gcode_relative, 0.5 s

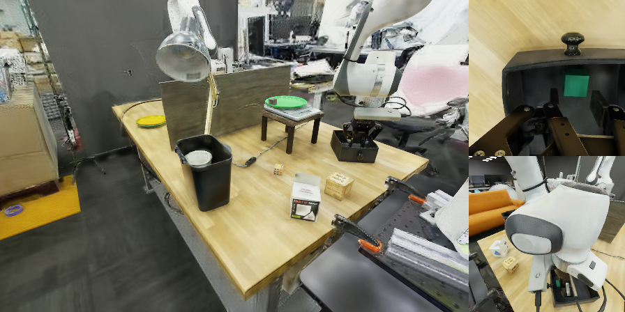R 400 -300 54, 1 -1 -100, 77 64 0, 39. Camera 28 568 479, 70 -51 -50, -59 -80 -2

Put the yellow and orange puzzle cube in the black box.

G91 G1 X22.7 Y66.4 Z26.9 A-0.3 B0.0 C-0.6 S38.8
